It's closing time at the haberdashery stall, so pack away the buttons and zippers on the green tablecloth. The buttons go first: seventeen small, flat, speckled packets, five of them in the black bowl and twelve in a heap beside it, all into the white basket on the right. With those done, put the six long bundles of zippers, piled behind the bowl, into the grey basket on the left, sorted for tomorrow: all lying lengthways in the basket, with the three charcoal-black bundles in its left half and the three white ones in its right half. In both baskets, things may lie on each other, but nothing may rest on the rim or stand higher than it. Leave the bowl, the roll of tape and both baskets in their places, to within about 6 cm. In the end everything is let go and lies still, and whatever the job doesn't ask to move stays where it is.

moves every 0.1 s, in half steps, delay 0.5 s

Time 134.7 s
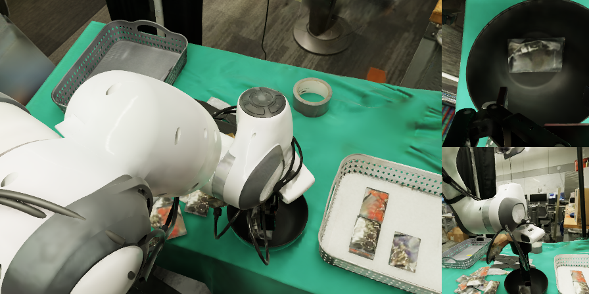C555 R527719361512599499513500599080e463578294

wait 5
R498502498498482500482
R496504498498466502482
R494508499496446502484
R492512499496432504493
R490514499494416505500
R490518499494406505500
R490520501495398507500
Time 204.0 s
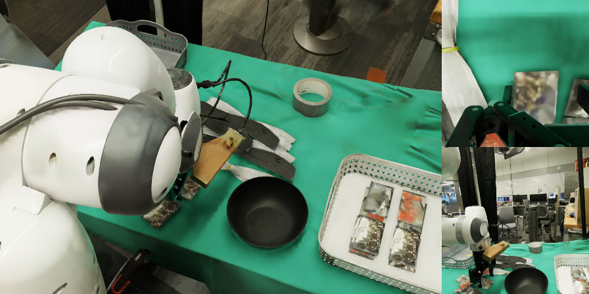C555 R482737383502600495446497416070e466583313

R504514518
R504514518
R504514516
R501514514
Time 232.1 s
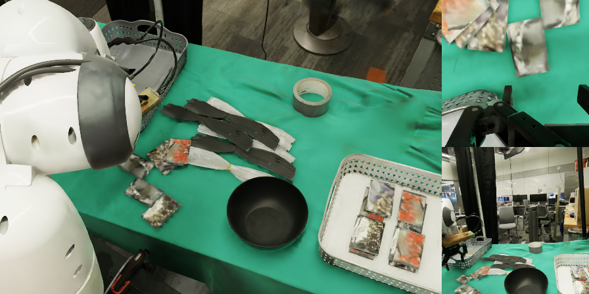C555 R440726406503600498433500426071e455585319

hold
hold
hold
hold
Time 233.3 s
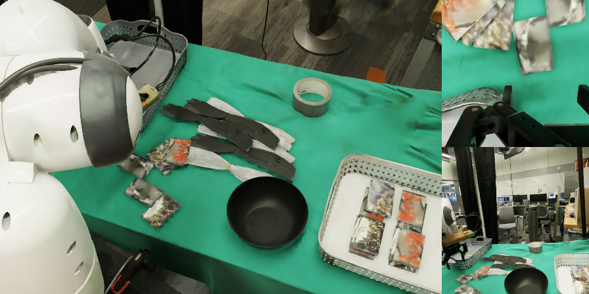C555 R441725408506600498433503426070e455585320

R511556493504490504500
R508544497504494504500
R504532500504496504500
R502524502
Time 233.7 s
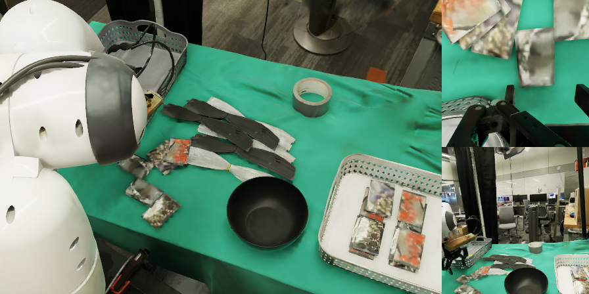C555 R443732404508600499443503418066e456586322

R502516502
R500512504
R500508504
R500506504
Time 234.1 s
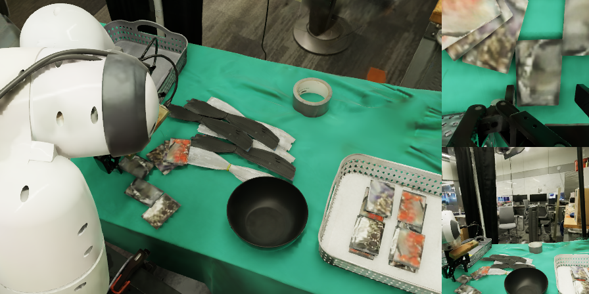C555 R445740403507600499447503415066e458589327

R500504504
R500504504
hold
hold
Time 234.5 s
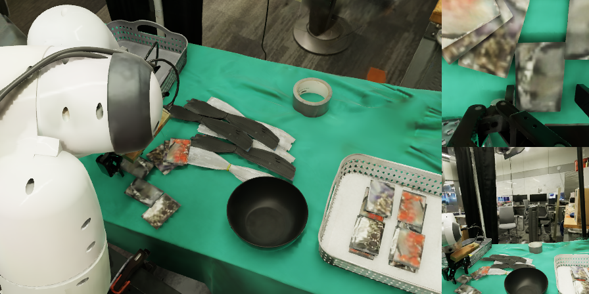C555 R446742402507600499448502415066e458591329

hold
R500500496
R500498496500500500466
R500498496500500500466
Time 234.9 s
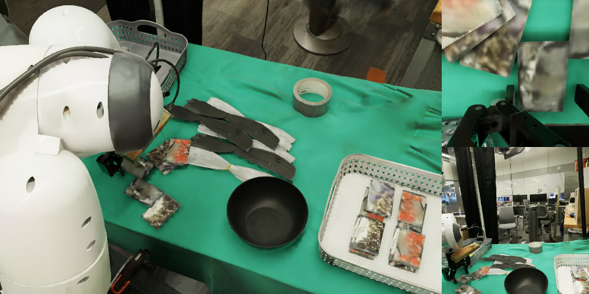C555 R446743403506600500448503415066e458591329

R502496498500500500468
R501494494500500500476
R501492492498500500484
R501492492498500500485
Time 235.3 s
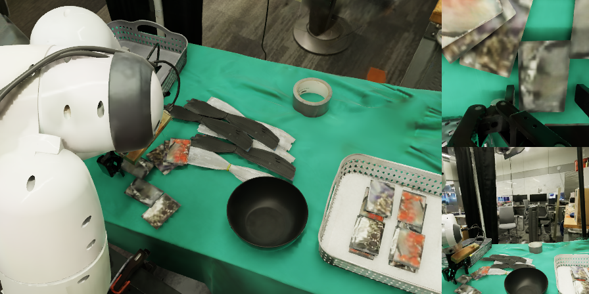C555 R446743403506600501448504415065e458591329

R501492492498500500485e502500500
R501492492498500500485e502500500
R501492492e502500500
R501492492e502500500
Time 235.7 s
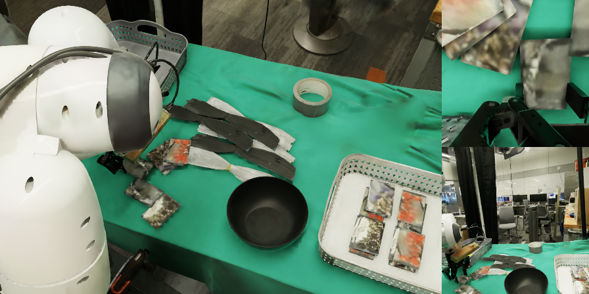C555 R445743404506600501448504415047e458591329

R501492492e502500500
R501492492e502500500
R503492492e500500500
R504492496e500502502
R504492498e498502504
R500494500e499504506
Re497506508
Re497506510
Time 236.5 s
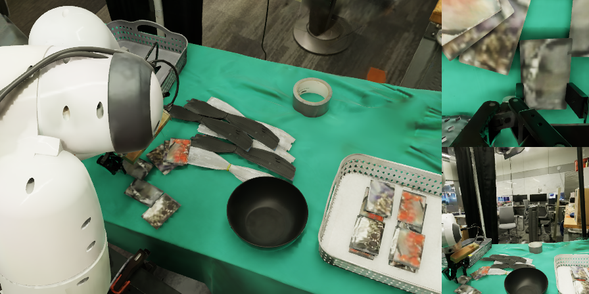C555 R445743403505600501448504415047e458591329

Re497508512
Re499508512
R502478498
R504454498
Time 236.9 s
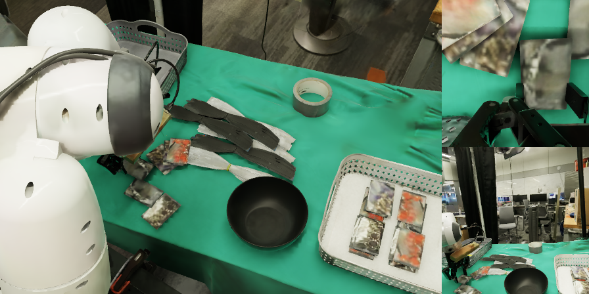C555 R446742402506600501448504415047e459590328

R533426486
R562406477
R604400461
R633398447
R650406438
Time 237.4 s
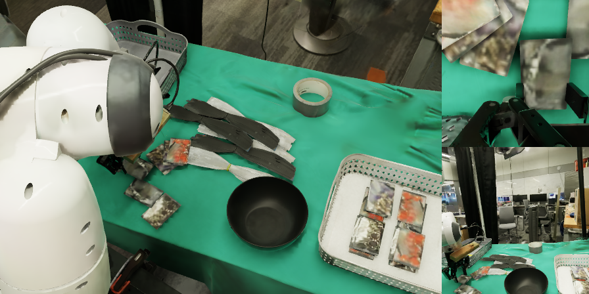C555 R445741402506600500448504415047e459590327

R656412435
R660422435
R660428437
R662436438504518500490
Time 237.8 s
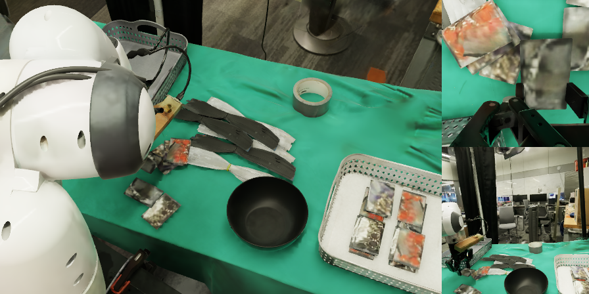C555 R455729400505600500448502415047e458584316

R663442440504536502490
R663448442504560502490
R663452444506574501490
R662458450506588501490
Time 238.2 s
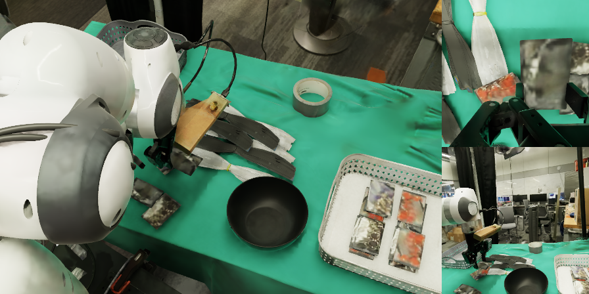C555 R479716391506600499448502415047e456579301

R661462459506598501490
R659470463504602502490
R661478465504604502490
R669492466504604500490
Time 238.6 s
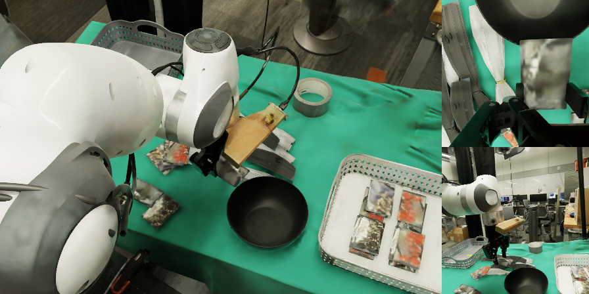C555 R504708380506600499432504427047e456577293

R679504465502602500490
R687520464500594500490
R695534463500586500490
R686554468498560500490
